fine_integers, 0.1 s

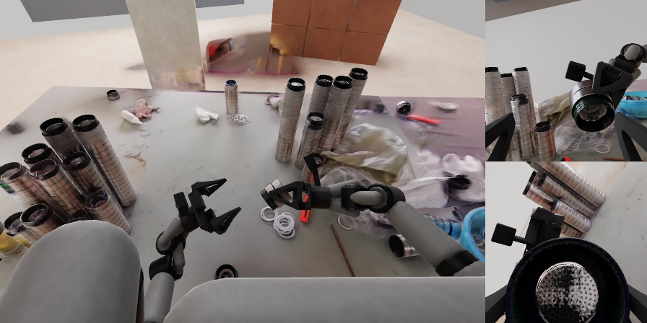R 438 -23 254, 18 97 -17, 51 -24 -82, 67. L 425 96 271, 35 -85 40, -90 -43 -13, 88. Base. Camera 64 62 771, 69 0 -72, 0 -100 0
43750,-2348,25357,-17371,-3459,-5605,6713,42525,9640,27144,10869,-8504,18213,8758,0,0,0

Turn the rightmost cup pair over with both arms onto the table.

44348,-2064,26422,-16937,-3040,-5476,5020,42868,8109,27562,10350,-8784,18631,8822,-2,0,-5
